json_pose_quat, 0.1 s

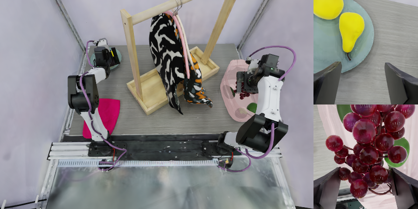R 257 -417 180, 45 -13 -88, -9 -99 11, 72. L 541 320 121, 92 3 -40, 11 -98 16, 64. Camera -193 33 902, 46 1 -89, 0 -100 -1
{"right": {"position": [0.257, -0.417, 0.180], "rotation": [0.062, 0.970, -0.031, 0.235], "gripper": 0.072}, "left": {"position": [0.541, 0.320, 0.121], "rotation": [0.038, 0.831, 0.088, 0.548], "gripper": 0.064}}

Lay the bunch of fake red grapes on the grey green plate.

{"right": {"position": [0.235, -0.393, 0.194], "rotation": [0.064, 0.969, -0.024, 0.239], "gripper": 0.031}, "left": {"position": [0.517, 0.318, 0.130], "rotation": [0.061, 0.844, 0.079, 0.528]}}
